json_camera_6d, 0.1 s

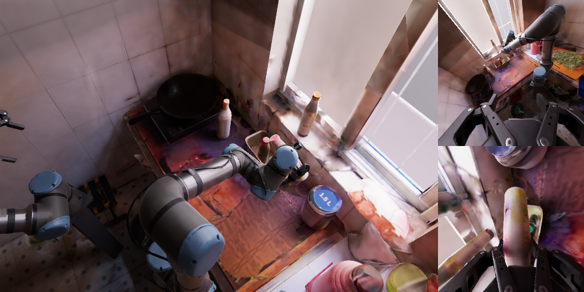R 274 34 1243, 22 0 98, -79 59 17, 60. L -526 -4 802, 71 24 66, -1 94 -34, 88. Camera 1291, 0 -57 -82
{"right": {"position": [0.274, 0.034, 1.243], "rotation": [0.579, 0.805, -0.132, -0.786, 0.594, 0.171], "gripper": 0.060}, "left": {"position": [-0.526, -0.004, 0.802], "rotation": [0.701, -0.241, -0.672, -0.005, 0.939, -0.343], "gripper": 0.088}}

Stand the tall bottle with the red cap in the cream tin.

{"right": {"position": [0.288, 0.025, 1.255], "rotation": [0.391, 0.920, -0.002, -0.889, 0.378, 0.259], "gripper": 0.021}, "left": {"position": [-0.526, -0.004, 0.802], "rotation": [0.701, -0.242, -0.671, -0.004, 0.939, -0.343], "gripper": 0.088}}
